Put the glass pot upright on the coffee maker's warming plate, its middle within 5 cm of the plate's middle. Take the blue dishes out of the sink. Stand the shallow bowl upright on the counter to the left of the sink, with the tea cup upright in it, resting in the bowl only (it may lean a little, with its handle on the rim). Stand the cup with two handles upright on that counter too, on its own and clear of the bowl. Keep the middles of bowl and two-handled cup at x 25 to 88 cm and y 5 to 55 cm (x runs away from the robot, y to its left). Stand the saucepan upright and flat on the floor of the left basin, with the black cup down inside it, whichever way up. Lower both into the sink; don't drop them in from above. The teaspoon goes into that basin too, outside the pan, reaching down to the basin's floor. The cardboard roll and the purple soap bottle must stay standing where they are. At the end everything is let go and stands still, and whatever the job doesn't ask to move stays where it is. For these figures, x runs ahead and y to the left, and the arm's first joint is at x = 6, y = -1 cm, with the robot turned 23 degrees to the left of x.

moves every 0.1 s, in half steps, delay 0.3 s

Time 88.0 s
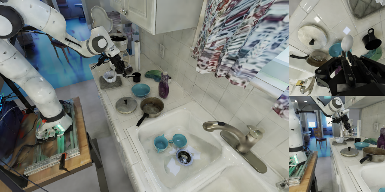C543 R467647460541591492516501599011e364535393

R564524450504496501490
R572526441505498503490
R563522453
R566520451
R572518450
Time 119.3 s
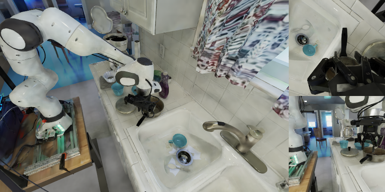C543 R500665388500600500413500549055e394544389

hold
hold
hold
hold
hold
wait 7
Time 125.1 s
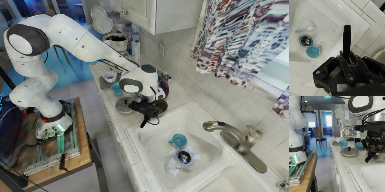C543 R508668377502600498411502545023e401548386

R539484439504472505490
R545488431504470505490
R537486440504474505490
R539492437503474503490
R542496434505472503490
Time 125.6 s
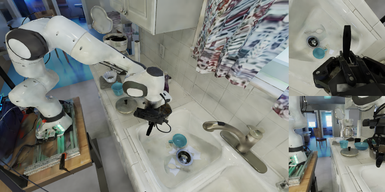C543 R514665363502600498406502533023e405551382

R545502429505468503490
R536496442504474505490
R537508444504472505490
R537518446504470505490
R541526443505468503490
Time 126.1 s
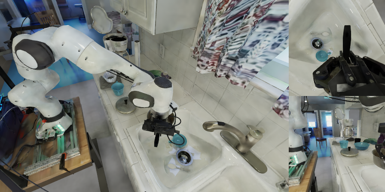C543 R521669350502600498402502521023e412557376

R533518454505474503490
R531528459505472503490
R530538463505470503490
R531548467505468503490
R528536474504474501490
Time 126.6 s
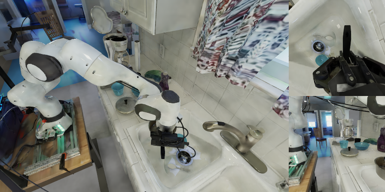C543 R526678340501600498400501507023e419566371

R527542479506474500490
R526548483506472498490
R529556485505470496490
R526542490505476496490
R525546492507476496490
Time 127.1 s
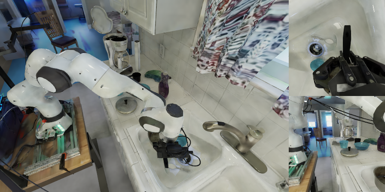C543 R529693335498600498400498491023e425577367

R525550494507476496490
R525558494507474496490
R523542495507478496490
R523546495507478496490
R522542497507480496490
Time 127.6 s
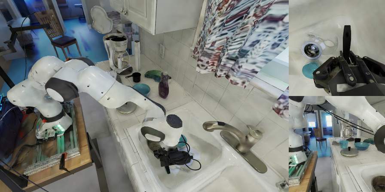C543 R530707334499600497402498480023e429586365

R522540497507480496490
R522524497507484496490
R522516497507488496490
R520508498507492496490
R520504498507492496490
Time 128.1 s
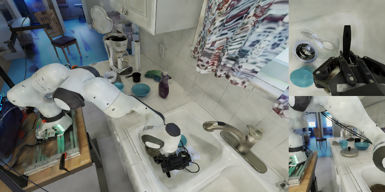C543 R530721333498600497404498471023e432595363

R518500498507494496490
R518498498507494496490
R518490498507494496490
R518488498505494496490
R516488499505494496490
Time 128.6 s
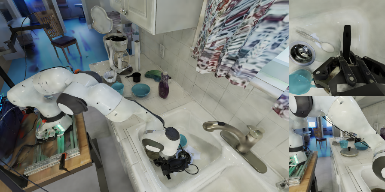C543 R531727333499600498405498469023e433600363

R515492500505494496490
R515496500505496496490
R515494501507496496490
R513494502507496496490
R513494502508496498490
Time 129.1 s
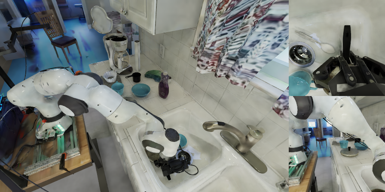C543 R531728333499600497405498468023e433602363

R513494502508496498490
R513494502508496498490
R511492503508496498490
R507492502506496498490
R505492503506496498490
R503492503
R503492501
R501492502
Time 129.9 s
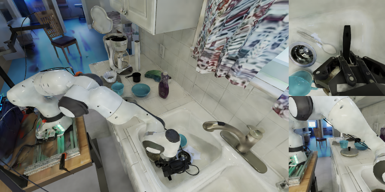C543 R532728333500600499406500467023e433603362

R501492502
R499492503
R499492503
R498492501
R496494501
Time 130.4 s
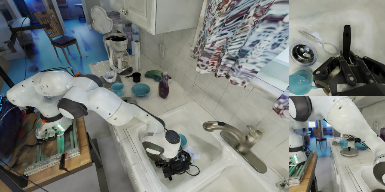C543 R533728333501600500406501466023e433603361

R496494501
R496496501
R496496501
R498496501
R498494501
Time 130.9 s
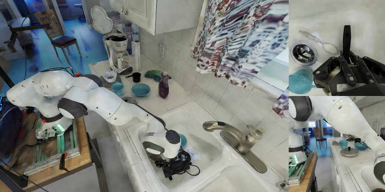C543 R533728333501600501406501466023e433603361

R498494501
R498496501
hold
hold
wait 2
R496500501498500501524
